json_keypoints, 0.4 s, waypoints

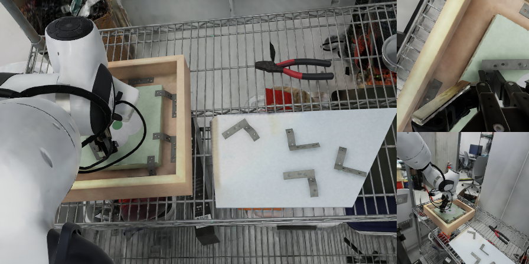R 660 152 68, -14 20 -97, 83 56 -1, 15. Camera 295 -207 866, 44 17 -88, 6 -98 -16
{"arm": {"points": [677.3, 128.7, 184.1, 645.8, 142.4, 67.8, 674.9, 161.9, 67.5]}}

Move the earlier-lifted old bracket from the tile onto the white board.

{"arm": {"points": [677.1, 129.4, 205.2, 635.3, 136.1, 89.0, 685.1, 169.2, 88.4]}}
